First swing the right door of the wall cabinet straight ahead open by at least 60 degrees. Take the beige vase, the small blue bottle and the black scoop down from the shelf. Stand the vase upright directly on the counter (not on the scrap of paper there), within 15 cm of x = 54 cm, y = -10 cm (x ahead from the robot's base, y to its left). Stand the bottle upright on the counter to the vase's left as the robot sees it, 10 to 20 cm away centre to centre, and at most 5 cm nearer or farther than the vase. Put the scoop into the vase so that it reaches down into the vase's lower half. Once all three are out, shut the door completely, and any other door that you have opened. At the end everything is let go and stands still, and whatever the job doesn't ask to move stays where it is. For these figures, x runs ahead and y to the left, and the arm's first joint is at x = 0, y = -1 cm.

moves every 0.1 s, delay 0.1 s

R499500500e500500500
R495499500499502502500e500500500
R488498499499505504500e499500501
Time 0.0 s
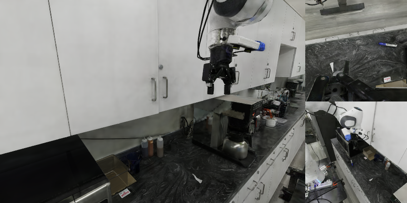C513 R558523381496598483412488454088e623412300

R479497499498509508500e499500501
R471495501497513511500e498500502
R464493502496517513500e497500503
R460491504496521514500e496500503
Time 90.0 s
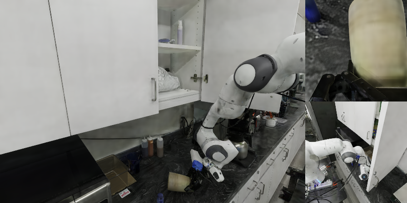C513 R539659425433574510516501599078e594505375

R507507489500497497490
R508507488500497497490
R508507487500497496490
R508507487500497496490e492499497
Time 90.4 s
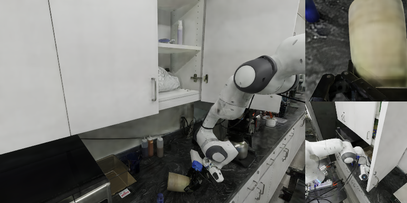C513 R539659426433574510516500599078e593506375

R508507487500498496490
R508507488499498497490
R508506489
R509506489
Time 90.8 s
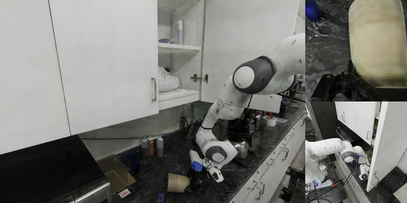C513 R539659425434574510514499599078e592506375

R509506490
R509506490
R509506490
R509506490
R509506490
R508506490
R508506490
R508506490
R504503495499500499490
R501500499500500500490
R500500500
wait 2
R500500500500500500514
R500500500500500500510
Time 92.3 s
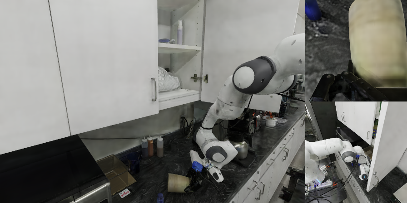C513 R539659425433574509513499599078e592506374

R500500500500500500510
hold
R498497502
R497495504
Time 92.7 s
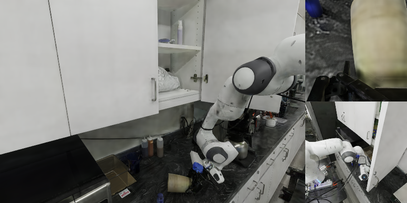C513 R540660424434575509513500599088e592506374

R497495504
R497495504
R497495504
R498496503
R498497501
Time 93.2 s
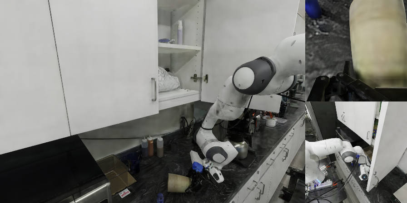C513 R539660425434574509513499599088e592506374

R500498500499500496500
R502499499499500491500
R504499498498500485500
R507499497497500480500
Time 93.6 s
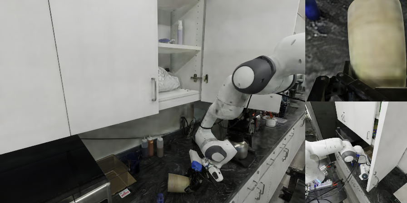C513 R539659426436576510513499599088e590505374

R508499497496499477500
R509498497497499475500
R511498497497500475500
R513498497497500475500
